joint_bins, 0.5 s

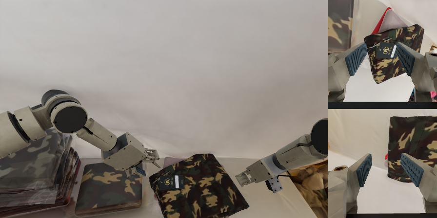R joints -75 -110 -91 107 28 24 149, 672 -265 160, 33 -4 -94, -31 94 -15, 49. L joints -46 97 -2 -39 84 -64 116, 698 43 168, 23 -41 -88, 27 -84 46, 49. Base. Camera 408 1 627, 80 0 -60, 0 -100 0

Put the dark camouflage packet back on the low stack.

115 138 136 104 143 153 136 133 123 117 131 79 141 113 110 181 128 128 128
